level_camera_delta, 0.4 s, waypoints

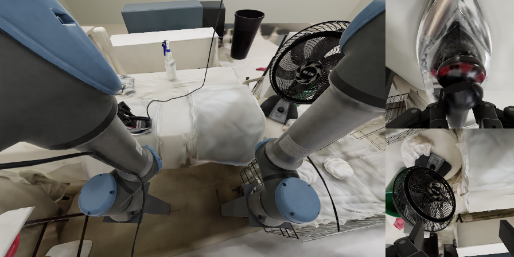R 549 -62 296, -2 88 48, -100 -2 0, 87. L -339 547 443, 48 87 14, -10 -10 99, 31. Camera 660, -1 82 57, 100 1 0

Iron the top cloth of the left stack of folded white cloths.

R500500500500500500501 L471498497499499503470
